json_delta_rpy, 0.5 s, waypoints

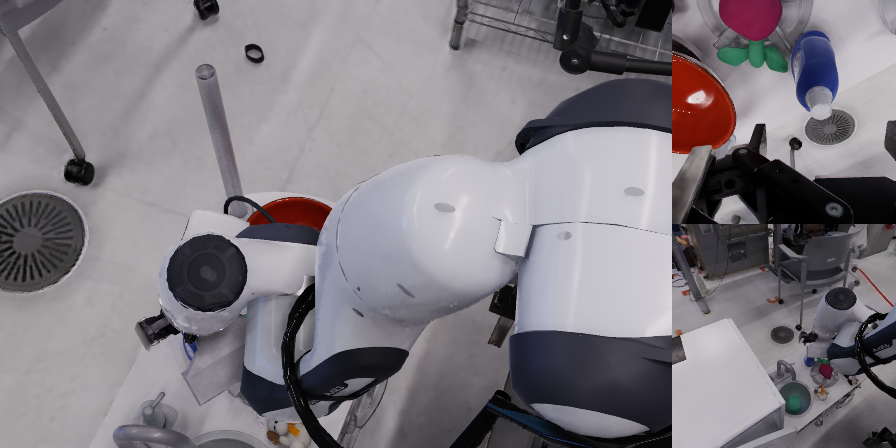R 714 10 165, 28 -20 -94, 56 83 -1, 87. Camera 383 351 1212, 18 -44 -88, -92 -39 0

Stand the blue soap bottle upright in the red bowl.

{"arm": {"position": {"x": 12.0, "y": -3.9, "z": -86.7}, "rotation": {"roll": -0.5, "pitch": -2.3, "yaw": 1.0}}}
